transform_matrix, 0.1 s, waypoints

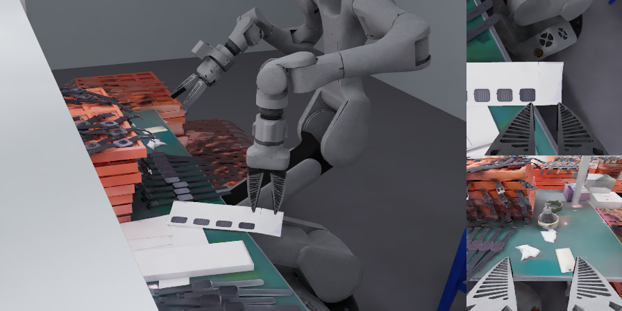R 190 -288 123, 75 -1 -66, -1 -100 0, 119. L 186 435 66, 3 -2 -100, -88 48 -4, 45. Base. Camera 785 1782 813, -33 -86 -38, -93 36 0
right matrix: 0.658 -0.006 0.753 0.190 -0.001 -1.000 -0.007 -0.288 0.753 0.004 -0.658 0.123; gripper: 0.119
left matrix: -0.477 -0.878 0.034 0.186 -0.879 0.476 -0.021 0.435 0.002 -0.040 -0.999 0.066; gripper: 0.045
base: 0.000 0.000 0.000

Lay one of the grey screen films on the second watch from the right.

right matrix: 0.654 -0.004 0.757 0.190 -0.003 -1.000 -0.003 -0.288 0.757 0.000 -0.654 0.123
left matrix: -0.475 -0.879 0.034 0.186 -0.880 0.475 -0.019 0.435 0.001 -0.039 -0.999 0.066
base: 0.017 -0.011 0.000
